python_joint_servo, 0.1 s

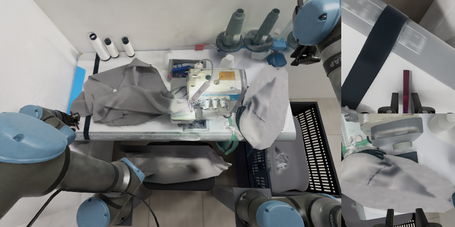R joints -83 -91 -85 -94 89 286, 512 -378 524, 0 0 -100, 99 -16 0, 28. L joints -36 -102 -136 -22 85 -158, 382 568 184, 15 9 -99, -53 85 0, 17. Camera 146 7 1041, 32 6 -95, 1 -100 -6
right.servo_j([-1.441, -1.594, -1.489, -1.647, 1.551, 4.993])
right.gripper.move(0.028)
left.servo_j([-0.622, -1.778, -2.379, -0.381, 1.479, -2.762])
left.gripper.move(0.017)

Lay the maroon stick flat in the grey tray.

left.servo_j([-0.623, -1.782, -2.380, -0.378, 1.480, -2.762])
left.gripper.move(0.016)
